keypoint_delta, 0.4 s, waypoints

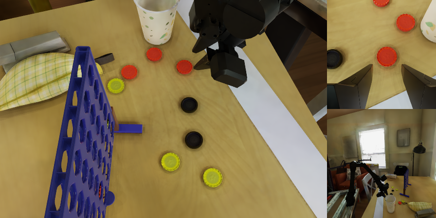R 65 496 365, -54 84 -1, -3 0 100, 36. Camera 532, 0 89 46, 100 0 0

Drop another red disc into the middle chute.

R479513500500500494500500508
